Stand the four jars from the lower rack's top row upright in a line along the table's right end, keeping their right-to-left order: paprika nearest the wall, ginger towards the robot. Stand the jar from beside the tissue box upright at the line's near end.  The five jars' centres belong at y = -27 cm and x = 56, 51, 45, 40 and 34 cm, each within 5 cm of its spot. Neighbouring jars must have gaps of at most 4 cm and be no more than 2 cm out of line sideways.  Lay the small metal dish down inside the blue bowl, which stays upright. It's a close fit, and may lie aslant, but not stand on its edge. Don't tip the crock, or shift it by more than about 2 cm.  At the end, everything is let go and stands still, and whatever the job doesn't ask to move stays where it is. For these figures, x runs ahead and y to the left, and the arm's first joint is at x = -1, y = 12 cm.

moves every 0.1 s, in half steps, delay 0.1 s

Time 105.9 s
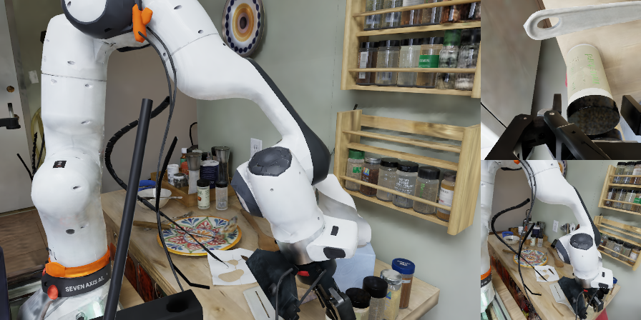C516 R546618386538591514469498595064e446481413

R484414500
R474390503
R458366516505502495500
R443352528507502493500
R433346539507502493500
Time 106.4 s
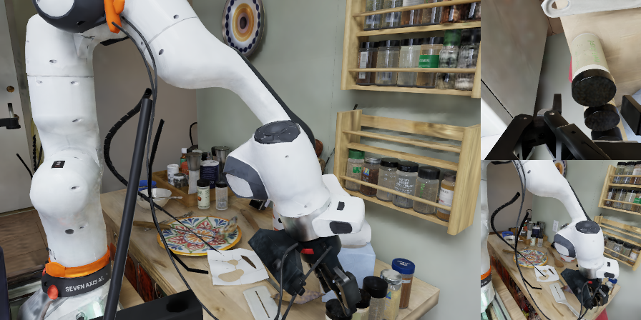C516 R545604384536592512468500595064e433478409

R427346544507502493500
R431366541505502495500
R438388536503502496500
R451428525
R464462517
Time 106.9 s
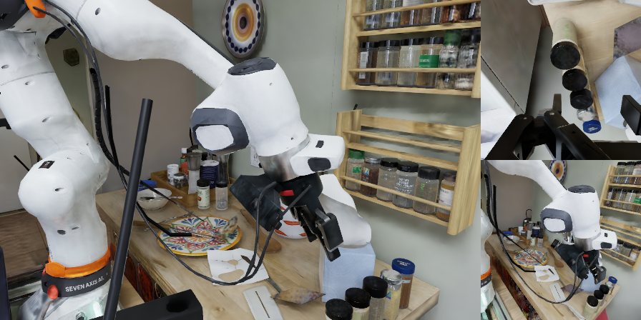C516 R537582390539591515468499595064e410476406

R473484512
R481494507
R483494506
R485492506
R487492506
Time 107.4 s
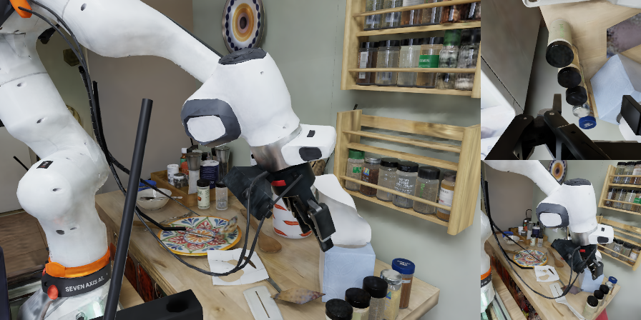C516 R535581390539591514469499595064e405476407

R491492505
R493494505
R496496503
hold
hold
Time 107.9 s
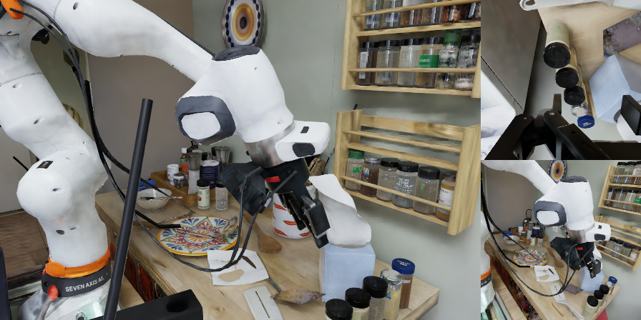C516 R534579391539591514469499595064e402477407

R504502497
R504504497
R504504497
R504504497
R504504497
R504504497
R504502497
R504502497
R504500497
R504498499
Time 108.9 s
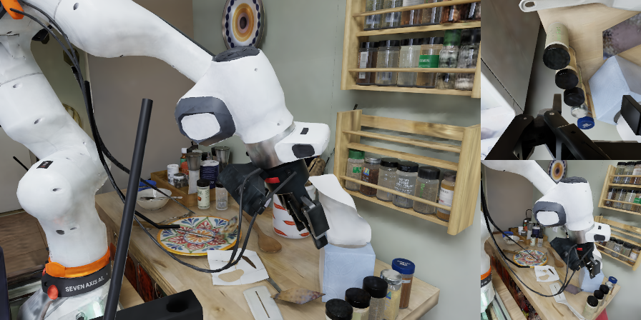C516 R534580391539591514469498595064e402477407

R504496499
R504496499
R504496499
R504498499
hold
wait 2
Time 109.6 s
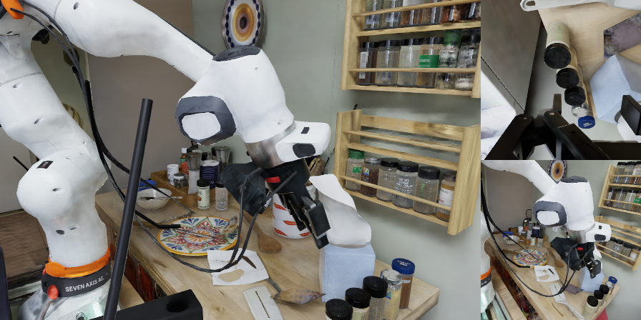C516 R534580391539591514469499595064e402477407

hold
hold
hold
hold
hold
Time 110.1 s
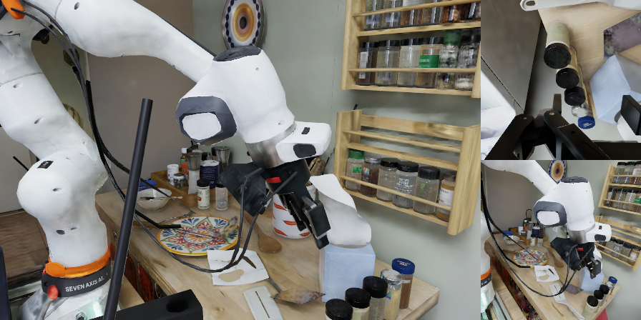C516 R534580391539591514469499595064e402477406

hold
hold
hold
hold
hold
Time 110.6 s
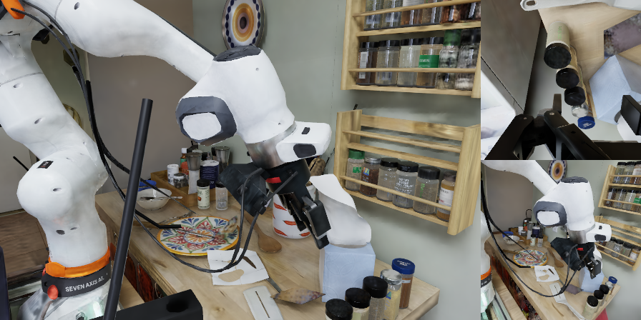C516 R534580391539591514469499595064e402477406

done
